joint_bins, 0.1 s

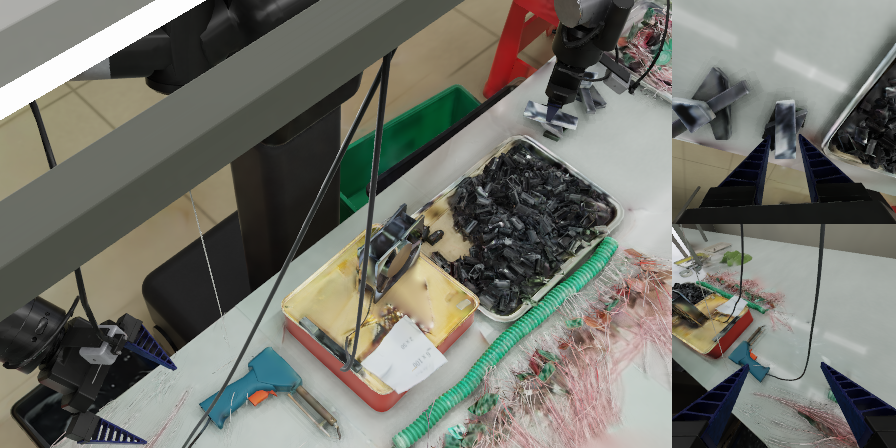R joints 64 -76 -35 -93 18 -52 -12, 240 -500 206, 69 43 -58, 52 -85 -2, 103. L joints 12 64 4 -112 62 85 51, 206 429 43, 0 0 -100, 41 -91 0, 43. Camera 717 -630 1227, -42 40 -82, 69 72 0

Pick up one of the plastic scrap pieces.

128 128 128 128 128 128 128 255 128 128 128 129 128 127 129 106
